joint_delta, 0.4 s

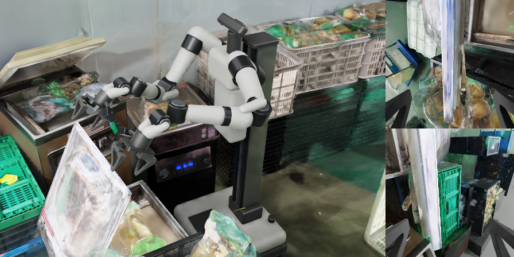R joints -34 -16 -28 -93 -96 30 -82, 692 74 1075, 76 9 -65, 64 8 76, 89. L joints -46 64 -20 -100 -18 22 -69, 639 382 1067, 57 6 -82, -81 -11 -57, 89. Torso joints 560. Base. Camera 893 1385 1916, -36 -74 -56, -90 44 0

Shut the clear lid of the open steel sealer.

R501501501506503500498501 L500500500501499499499501 B500500500
